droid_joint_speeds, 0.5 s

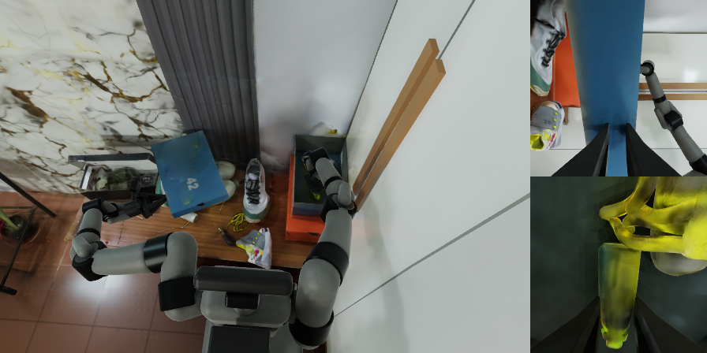R joints -58 14 -62 -38 51 66 -18, 509 -215 164, -1 -1 -100, 39 -92 0, 25. L joints -10 72 -19 -71 83 60 -89, 368 365 269, 45 -89 1, 0 1 100, 13. Camera -117 -41 1346, 49 3 -87, 8 -100 1

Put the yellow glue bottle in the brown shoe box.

[0.05, -0.08, 0.06, 0.13, -0.15, -0.06, -0.07, 1.00, 0.00, 0.00, 0.00, 0.00, 0.00, 0.00, 0.00, 1.00]
